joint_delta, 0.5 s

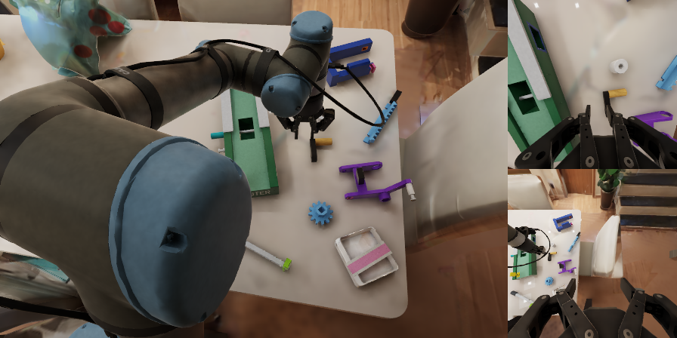R joints -73 -54 -112 -79 83 15, 370 -366 411, 46 -1 -89, 0 -100 1, 88. L joints -104 -116 -96 -62 88 -16, 549 11 68, -5 -3 -100, 2 -100 3, 35. Camera 84 12 758, 45 15 -88, 16 -98 -8

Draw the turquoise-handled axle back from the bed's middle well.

L574550459504485773501
